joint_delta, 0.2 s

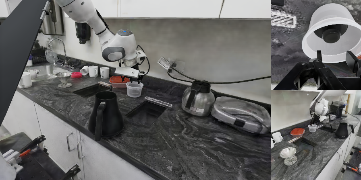R joints 17 29 -17 -111 52 164 -56, 731 -19 97, 51 10 -86, -19 98 0, 48. Camera 16 -470 380, 79 49 -38, 55 -83 7

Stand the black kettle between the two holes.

R440460580461623569364499
